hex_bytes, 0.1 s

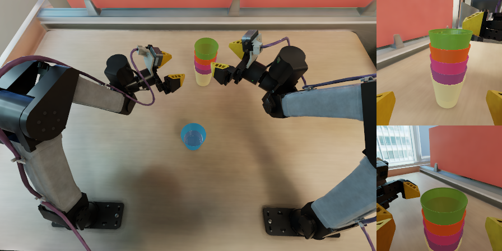R 102 372 401, -78 -1 63, 63 -1 78, 93. L -54 428 413, 88 1 48, 48 -2 -88, 93. Camera 553, -2 91 41, 100 2 0

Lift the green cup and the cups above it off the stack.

8077FF8B5800800800000800800800800800800000
